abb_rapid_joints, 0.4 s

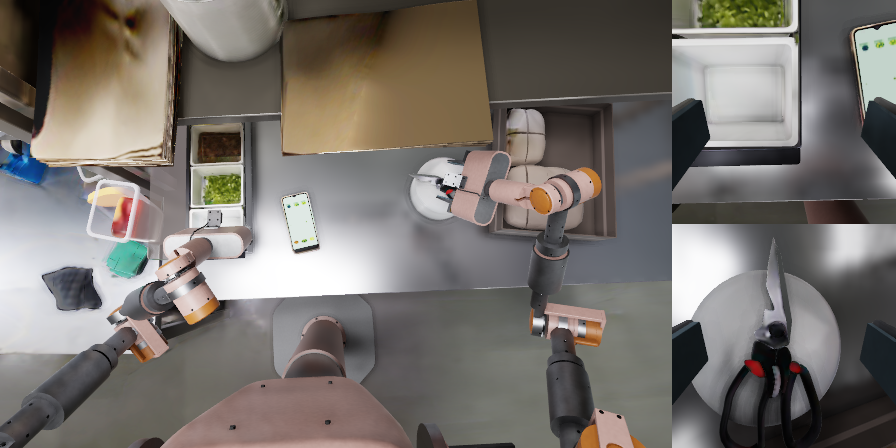R joints 127 -66 -94 -99 41 109 -58, 490 -346 163, 36 24 -90, 91 -30 28, 78. L joints -112 -94 151 -124 -2 129 -62, 395 168 180, 31 -1 -95, -1 -100 1, 78. Camera 275 -73 1030, 14 -1 -99, -5 -100 0
T_ROB_R: MoveAbsJ [126.7,-65.8,-94.5,-99.5,41.3,109.2,-57.7], vmax, fine, tool0;
T_ROB_R: g_MoveTo 78.0;
T_ROB_L: MoveAbsJ [-112.2,-94.3,151.2,-123.8,-2.1,128.8,-62.1], vmax, fine, tool0;
T_ROB_L: g_MoveTo 78.0;

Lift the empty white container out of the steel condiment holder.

T_ROB_L: MoveAbsJ [-112.0,-94.5,148.3,-119.3,-4.8,126.6,-60.8], vmax, fine, tool0;
T_ROB_L: g_MoveTo 30.6;
